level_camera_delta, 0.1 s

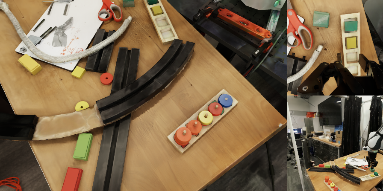R 31 494 600, 1 100 1, 98 -1 18, 38. Camera 596, 1 89 45, 100 -1 0

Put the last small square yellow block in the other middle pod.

R465491461500541500499
